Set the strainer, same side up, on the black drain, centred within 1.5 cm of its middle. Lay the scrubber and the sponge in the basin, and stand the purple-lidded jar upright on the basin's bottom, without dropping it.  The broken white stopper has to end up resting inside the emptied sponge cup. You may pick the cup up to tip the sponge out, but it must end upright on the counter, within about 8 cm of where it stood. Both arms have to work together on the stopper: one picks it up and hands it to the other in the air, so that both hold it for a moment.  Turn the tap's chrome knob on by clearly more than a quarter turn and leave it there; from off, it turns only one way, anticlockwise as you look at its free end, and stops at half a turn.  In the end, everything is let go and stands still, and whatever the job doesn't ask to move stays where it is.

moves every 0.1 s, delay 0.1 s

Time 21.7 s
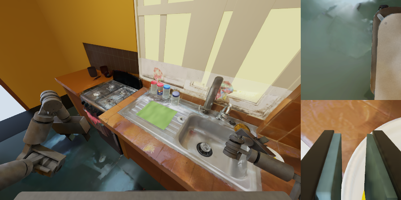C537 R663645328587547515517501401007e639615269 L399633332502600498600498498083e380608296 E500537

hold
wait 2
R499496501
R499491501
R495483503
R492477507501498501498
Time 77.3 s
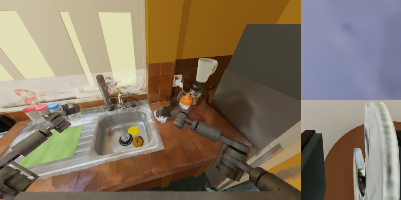C538 R520649395465568565593532516026e587603300 L343639395460554574588500547071e360610279 E500537

R500496499 L502497499
R500492498 L504494497
R501483497 L510488493
R502475495 L515482490
R506471489501500499509 L531487487498505500490
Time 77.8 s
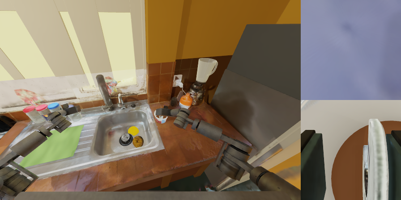C538 R519644393465568564593532517026e589603300 L347635392460554574588500547071e360611279 E500537

R510471483502500497509 L546494485496509499490
R519473472502499493528 L552496484496509498490
R526475462502498490526 L554497483496509498490
R524478465503498491529e514511493 L555498488497508498490
R521481469503498492519e507511493 L555500491497507499490
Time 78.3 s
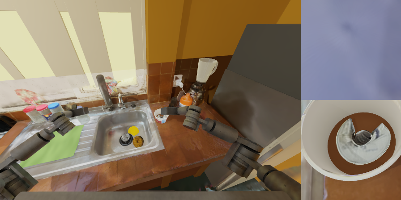C538 R531627377474570567597517520073e599603301 L375632383473561574594501533071e365613281 E500537

R512489480501499495509 L557501497498505499490
R505495493 L557501502499503499490
R502498497 L557502506
L558503510
Re494506496 L550509509e542506511
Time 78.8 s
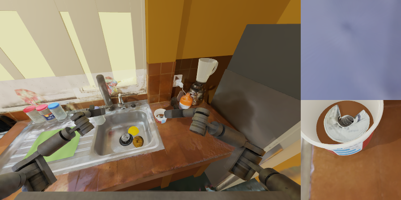C538 R534624371476570567597513521081e600605299 L403633384478563574596500528071e379616288 E500537

Re492507496 L542515507e535507505
L527529505
L513539503
L504546501
L502548501
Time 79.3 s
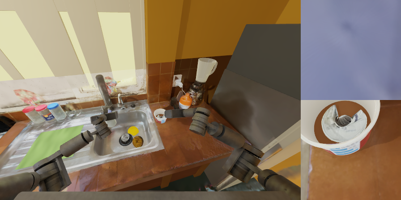C538 R534624371476570567597513521081e599607298 L418650388478563575596500528071e393620288 E500537

L501549500
Re493506496 L500549501
Re493507496 L500539500
L500530499
L500522500
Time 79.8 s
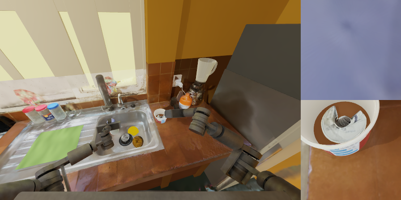C538 R534624371476570567597513521081e598608297 L419672388478563574596500528071e396624284 E500537

L500515500
L500509500
L500506500
L500503500
Re495504498
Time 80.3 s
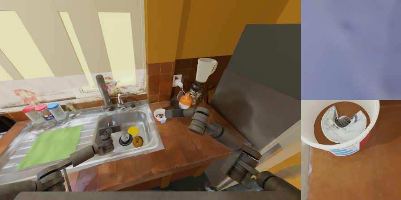C538 R534624371476570567597513521081e597608297 L419678388478563575596501528071e397625283 E500537

Re496503498
hold
hold
hold
hold
L500500500500500500514
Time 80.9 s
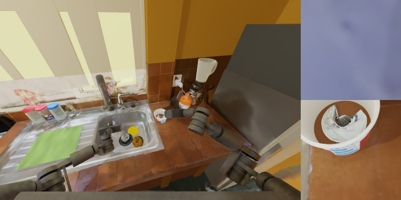C538 R534624371476570567597513521081e597609297 L419678388478563575596500528071e397625283 E500537

L500500500500500500512
L501497496500500500505
L502494493
L505488485
L506483478
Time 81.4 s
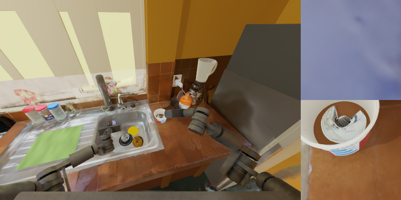C538 R534624371476570567597513521081e597609297 L420675386478562575596500528083e396626282 E500537

L504478476
L500474476
L490465476501500500500
L481457476501499500500e487505488
L478456478e489503491
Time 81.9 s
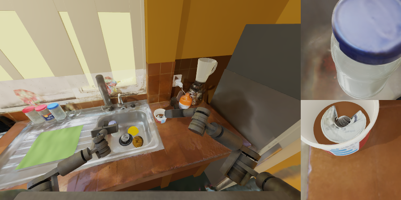C538 R534624371476570567597513521081e596609297 L418659373477562575596500529083e391629276 E500537

L479457479500498499500
L485469485
L492482491
L496492496
L500498500
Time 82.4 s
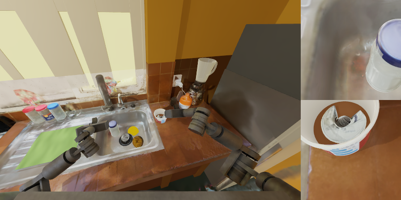C538 R534624371476570567597513521081e596609297 L409643364476562574595500531083e386629274 E500537

hold
hold
hold
hold
hold
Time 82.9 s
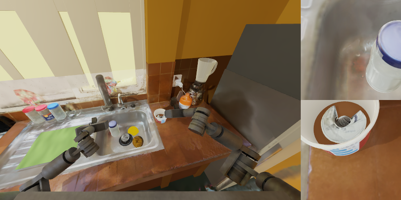C538 R534624371476570567597513521081e596609297 L409642364476562575595500531083e386629274 E500537

hold
hold
hold
hold
hold
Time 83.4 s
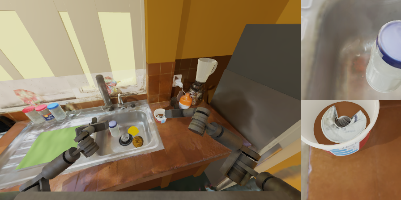C538 R534624371476570567597513521081e596609297 L409642364476562575595500531083e386629274 E500537

hold
hold
hold
hold
hold
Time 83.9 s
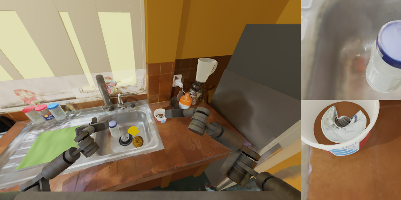C538 R534624371476570567597513521081e596609297 L409642364476562575595500531083e386629274 E500537

done
